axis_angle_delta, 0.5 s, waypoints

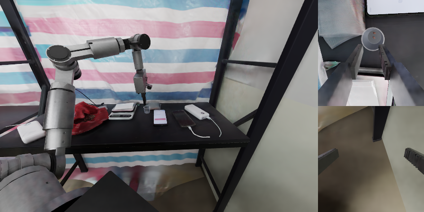R 471 -152 -375, 55 19 -82, 34 -94 1, 92. L 576 423 73, 14 0 -99, -82 -56 -12, 23. Base. Head 33 26. Camera 125 27 327, 76 50 -43, 55 -84 0

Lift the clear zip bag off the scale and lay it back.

right position: 0.0 0.0 0.0; rotation: 0.85 -0.49 -0.19 0.1
left position: -1.8 1.9 3.2; rotation: -0.86 -0.51 0.01 0.4; gripper: 9.2
base: 0.0 0.0 0.0
